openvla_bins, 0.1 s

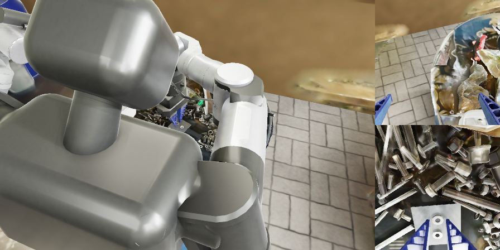R -36 -12 986, 0 63 77, 65 -59 48, 21. L -291 -228 922, 48 -14 87, 82 43 -38, 103. Camera 773, 0 -63 -78

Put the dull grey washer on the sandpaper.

128 124 122 128 128 128 66 128 128 128 128 128 128 255
